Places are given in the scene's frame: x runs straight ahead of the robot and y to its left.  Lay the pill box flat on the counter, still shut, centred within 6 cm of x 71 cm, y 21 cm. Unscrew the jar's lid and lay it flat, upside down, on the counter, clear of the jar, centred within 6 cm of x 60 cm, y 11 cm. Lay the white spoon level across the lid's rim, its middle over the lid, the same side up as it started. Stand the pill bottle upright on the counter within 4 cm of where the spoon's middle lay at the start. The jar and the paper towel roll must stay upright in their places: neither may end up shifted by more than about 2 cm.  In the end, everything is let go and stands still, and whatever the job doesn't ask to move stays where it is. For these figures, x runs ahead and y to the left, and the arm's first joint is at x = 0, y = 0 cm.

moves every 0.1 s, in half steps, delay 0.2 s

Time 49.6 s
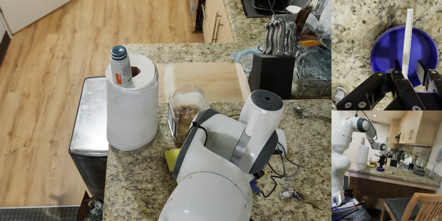C552 R555712357500600500439500579030e496607259

R426342526510466495517
R414348530511462493509
R412352531513460494517
R413354532513460494509
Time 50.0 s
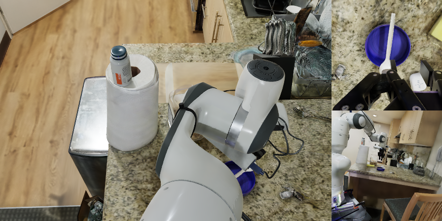C552 R547688361502600505430498571045e490603252

R415356532513458494517
R419356534511458493509
R416360537512458492516
R410362541512458492507
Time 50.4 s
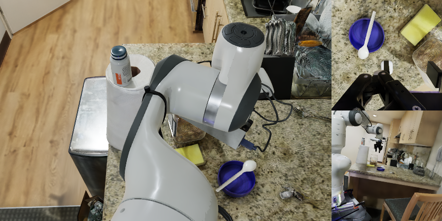C552 R533665365503599513416495555064e485600245

R402372547512460492512
R394378550511460493506
R384392555511460493509
R377402561511462493500
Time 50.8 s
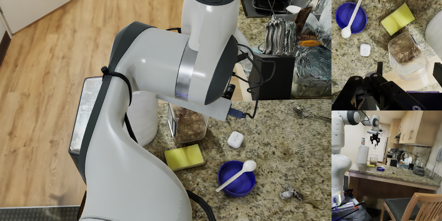C552 R517643371503598521407495535079e481599243

R370418567511464493500
R366430574509464493500
R369446577508468495500
R374456579507470492500
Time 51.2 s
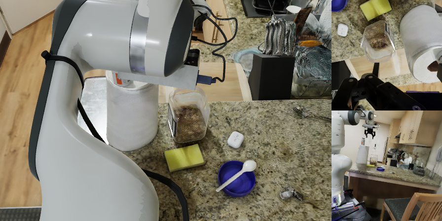C552 R496627377501596529401496516085e479600244

R406468569505476491500
R433476560505482493500
R472486545502492494500
R500494534
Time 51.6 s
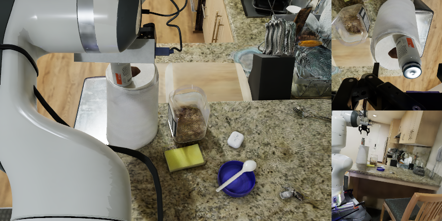C552 R474620385498594533400498499085e478601250

R514498525
R516500521
R515500516
R513502516
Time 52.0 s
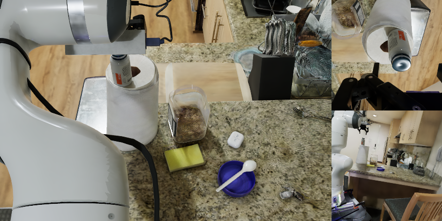C552 R471619388497594534400498496085e478602254

R510502512
R507502509
R505500504
R504500501
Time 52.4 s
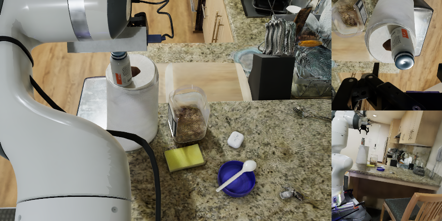C552 R472619389499594534400500496085e478603256

hold
hold
hold
hold
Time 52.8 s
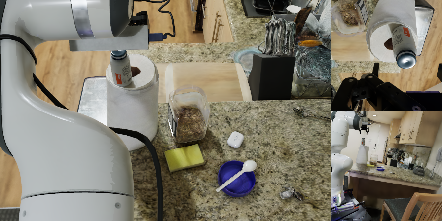C552 R473619390499594534400500497085e478603257

hold
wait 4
R497520501
R494540504
R491566514500498500500
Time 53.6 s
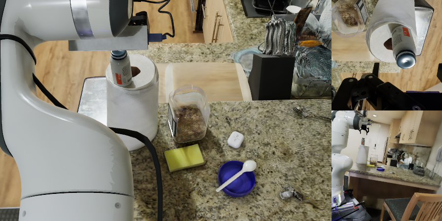C552 R472619390499594534400500497085e478603257

R491584524
R493592530
R495594530
R497578525506500500500
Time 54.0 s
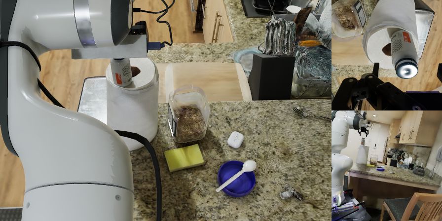C552 R471630393499595532400500496085e478603257

R499560521506500500500
R499534515506500500500
R501514509506500500500
R500502506506500500500
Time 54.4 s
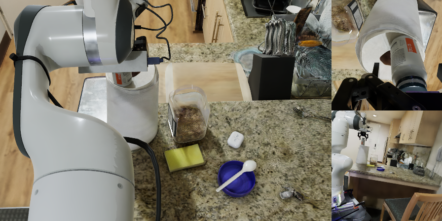C552 R471641396499595531400500496085e478603257

R500498504506500500500
R500498504506500500500
R500498504506500500500
R501498503506500500460
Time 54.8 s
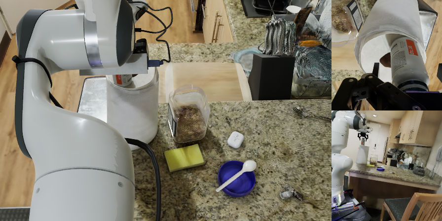C552 R471642396499595532400500496085e478603257

R500500500504500501460
R499500497502500501460
R499500497499500502460
R498500499499500502460
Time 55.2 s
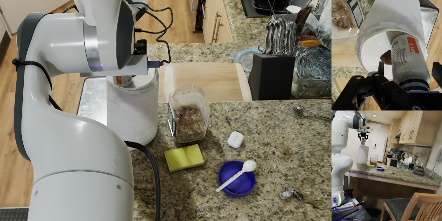C552 R471641397499594534400501496068e478603256

R497500501499500502460
R497500501499500502460
R497500501499500502460
R497500501499500502460
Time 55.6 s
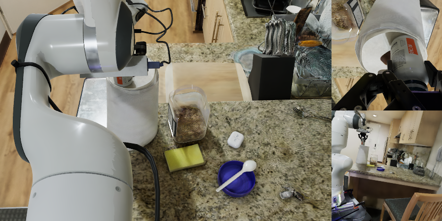C552 R471641396499594534400501496050e478603255

hold
hold
hold
hold
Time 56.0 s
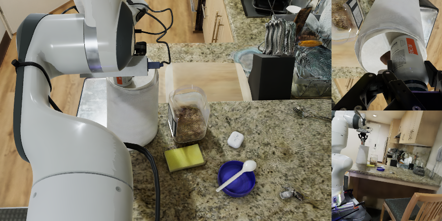C552 R471641396499594534400500496050e478603255

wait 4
R502476501
R502452501
R526440465500504500490
R548438428498510499490
R576462387498516499490
R592482355498520499490
R598514334497520497490
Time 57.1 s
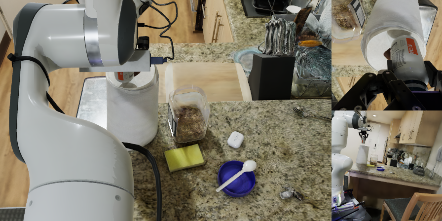C552 R474634393499594535400499499050e478602252

R598538323497520497490
R591572331500518496490
R583598345502518494490
R571628366504516495490
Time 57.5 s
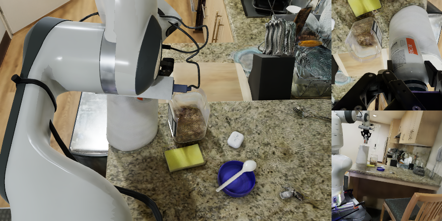C552 R489634373502595533401498511050e475598235

R561646382504514495490
R555654392506512496490
R556654397506510496490
R553650403506510496490
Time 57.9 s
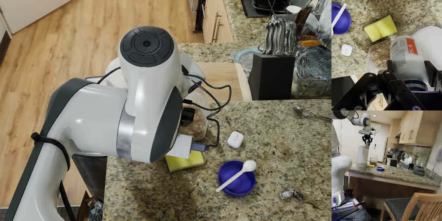C552 R500652355505595531402498521050e470599217

R550646406506510496490
R542644422507508494490
R533644433507506494490
R524640453504502495490
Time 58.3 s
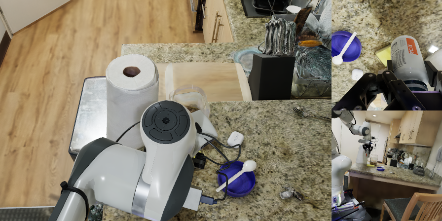C552 R508676343507595531404498528050e467600209

R516636470504500495490
R510612485504498495490
R508594496504496495490
R505568504503496497490
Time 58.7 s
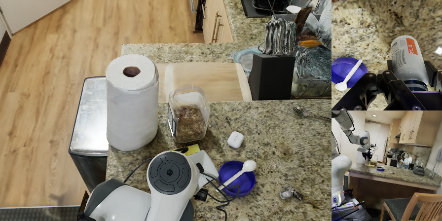C552 R511700335509595531405499532050e467600209

R503550510503494497490
R502534511503494497490
R500526511503494497490
R500514511501494496490
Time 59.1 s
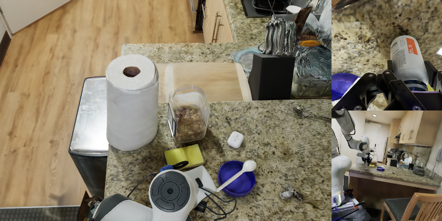C552 R511710334509595531405499532050e468599213

R499508508501494496490
R498508506501494496490
R498508506501494496490
R496508505501494496490
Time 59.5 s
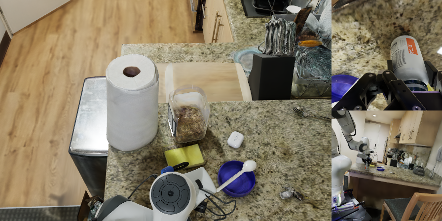C552 R512711335509594532405498532050e469599215

R497506503499494497490
R497506503499496497530
R497506501499496497530
R500506500498498499530
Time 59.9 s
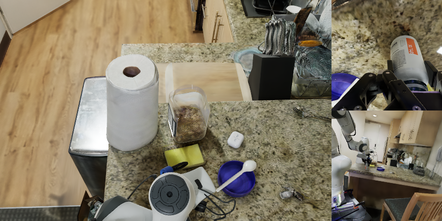C552 R512711335510594533405499531050e469599215

R504502501500500500523
R506494502501500498514
R506490502503500499505
R504490501
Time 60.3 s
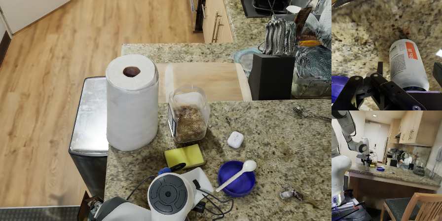C552 R511713335509594532404500530078e470599216

R502490501
R502492501
R500492500
R500494500
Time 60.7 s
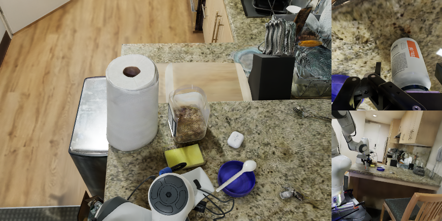C552 R511713335510594533404500530080e470599217

R501496498
hold
hold
hold
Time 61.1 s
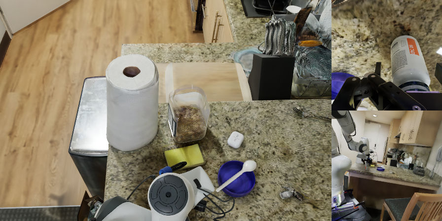C552 R511712336510594533404500530080e469599216

R499502497
R499502497
R499502497
R499502497
R499502497
R499502497
R499502497
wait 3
R497476490
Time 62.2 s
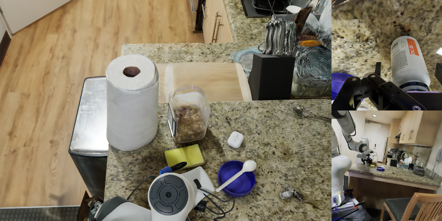C552 R511712335510594533404500530080e469599215

R494452483
R491416473500500500505
R487390467503500499505
R484376462503500499507
R484372458
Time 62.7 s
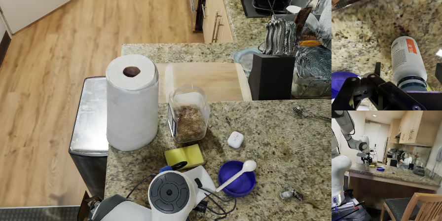C552 R511706333509594531405500530083e467600210

R487390461
R488408468
R492444480
R496472492
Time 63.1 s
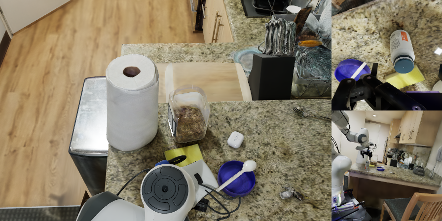C552 R509687326510594532405500530088e461606196

R500492500
R502500505
R502500505
R502500505
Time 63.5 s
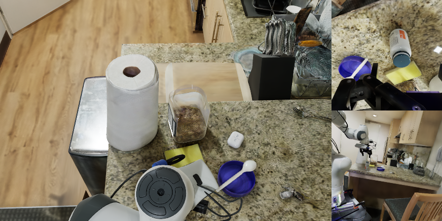C552 R508684325510594533405500530088e459608191

R502500507
R502500507
R502500507
R502500505
R501498503
R501498503
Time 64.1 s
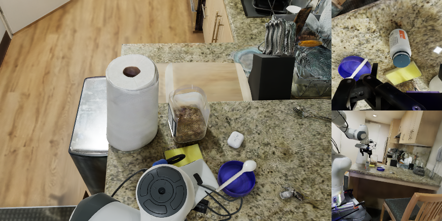C552 R508684325510594533405499530088e460608192

hold
hold
hold
hold
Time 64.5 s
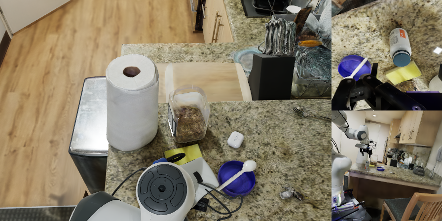C552 R508684325510594532404500529088e460607192

hold
hold
hold
hold
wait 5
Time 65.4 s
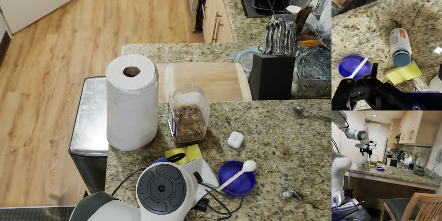C552 R508684325510594532405500530088e460607192

hold
hold
hold
hold
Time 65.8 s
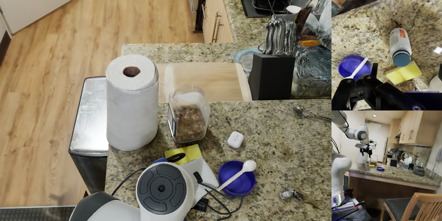C552 R508684325510594532405500530088e460607192

done
